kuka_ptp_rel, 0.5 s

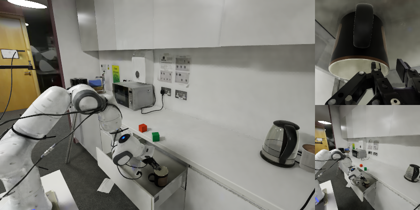R joints -14 43 4 -127 13 209 -7, 635 -161 -117, 60 -20 -78, 31 95 0, 32. Camera 48 -762 578, 66 69 -30, 73 -69 1

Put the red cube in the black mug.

PTP_REL {A1 3.27, A2 -11.41, A3 -2.93, A4 -3.37, A5 3.27, A6 -10.51, A7 -2.09}
GRIP(31.5)
